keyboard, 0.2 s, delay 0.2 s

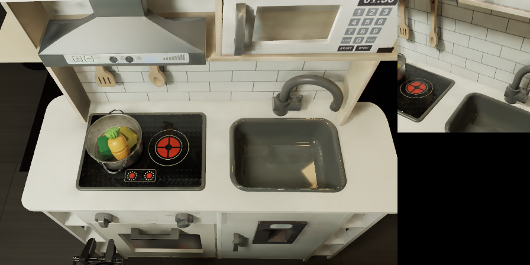R -234 746 175, 4 28 96, 100 2 -5, 29. Camera 727, -4 86 50, 100 5 0

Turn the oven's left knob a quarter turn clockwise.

> a4 f6 w1
